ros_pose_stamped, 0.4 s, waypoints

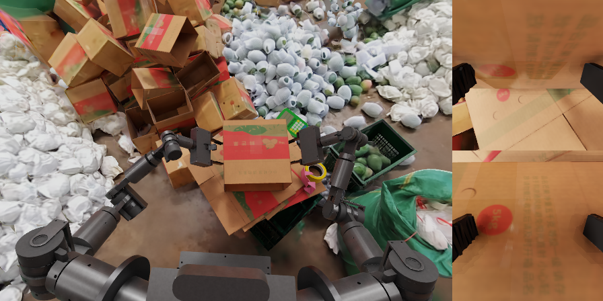R 604 -279 910, 9 63 -77, -98 -8 -18, 96. L 582 50 909, 18 -69 -70, -98 -8 -17, 96. Camera -32 -8 2031, 49 2 -87, 6 -100 1
right_pose: {position: {x: 0.6043, y: -0.2791, z: 0.9104}, orientation: {x: -0.711, y: 0.617, z: 0.184, w: 0.283}}
right_gripper: {position: 0.0960}
left_pose: {position: {x: 0.5822, y: 0.0498, z: 0.9086}, orientation: {x: 0.656, y: -0.648, z: 0.332, w: 0.200}}
left_gripper: {position: 0.0960}

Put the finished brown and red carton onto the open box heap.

right_pose: {position: {x: 0.6047, y: -0.2806, z: 0.8999}, orientation: {x: -0.700, y: 0.631, z: 0.202, w: 0.265}}
right_gripper: {position: 0.0959}
left_pose: {position: {x: 0.5867, y: 0.0470, z: 0.8992}, orientation: {x: 0.659, y: -0.646, z: 0.315, w: 0.221}}
